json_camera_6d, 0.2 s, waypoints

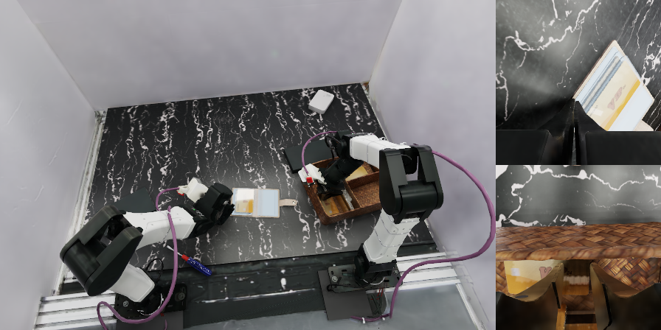R 245 95 964, -48 61 63, -29 -79 54, 28. L -62 138 948, 12 -14 98, 60 -78 -19, 0. Camera 891, -2 -54 -84
{"right": {"position": [0.245, 0.095, 0.964], "rotation": [-0.824, -0.076, -0.561, -0.293, -0.791, 0.538], "gripper": 0.028}, "left": {"position": [-0.062, 0.138, 0.948], "rotation": [-0.793, -0.609, 0.011, 0.597, -0.780, -0.189], "gripper": 0.000}}

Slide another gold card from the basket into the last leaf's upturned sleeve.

{"right": {"position": [0.248, 0.102, 0.948], "rotation": [-0.825, -0.053, -0.562, -0.302, -0.801, 0.518], "gripper": 0.028}, "left": {"position": [-0.069, 0.149, 0.953], "rotation": [-0.781, -0.624, 0.015, 0.616, -0.775, -0.144], "gripper": 0.000}}
